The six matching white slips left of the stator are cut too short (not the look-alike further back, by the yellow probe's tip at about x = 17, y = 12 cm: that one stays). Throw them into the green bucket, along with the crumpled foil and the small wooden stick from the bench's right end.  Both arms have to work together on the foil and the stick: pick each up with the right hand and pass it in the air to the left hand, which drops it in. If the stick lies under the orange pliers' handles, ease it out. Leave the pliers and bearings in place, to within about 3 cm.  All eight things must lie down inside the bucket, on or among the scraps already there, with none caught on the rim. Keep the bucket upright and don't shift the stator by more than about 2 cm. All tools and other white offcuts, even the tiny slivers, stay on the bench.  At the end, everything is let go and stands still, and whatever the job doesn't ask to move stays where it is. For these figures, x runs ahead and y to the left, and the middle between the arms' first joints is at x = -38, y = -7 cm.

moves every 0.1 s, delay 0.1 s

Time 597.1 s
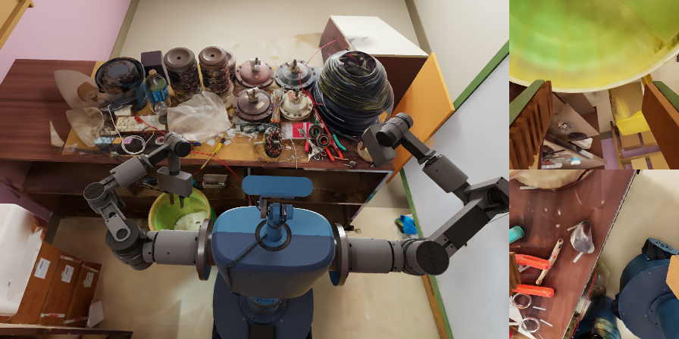C562 R613759405498599513522514403068 L423790364493586449593487466040

R477526516492525503500
R477526512492523502500
R478524509493521501500
R481520506495517501500
R486516503496512501500
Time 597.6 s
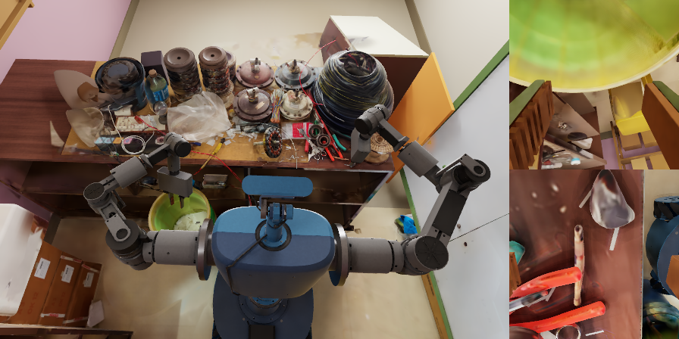C562 R602772412496600502479501402068 L423790364493586449593487466040

R492510501497507500500
R496504500499503500500
hold
hold
hold
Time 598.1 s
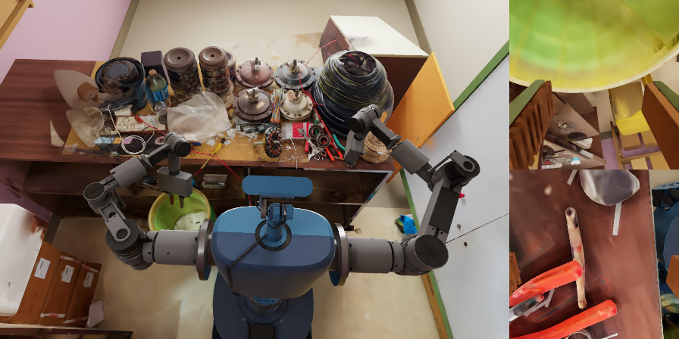C562 R600774412496600500473499404068 L423790364493586449593487466040

hold
R502501501500501500460
R503503502500501499460
R503505503501501499480
R504505503501502500492
R504504502
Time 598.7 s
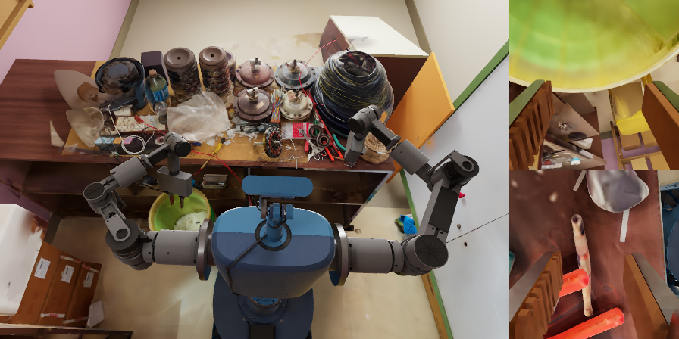C562 R601776413496600501471500404026 L423790364493586449593487466040

R503504502500502500500
R503504503
R503504503501502499500
R502508501
R501512500
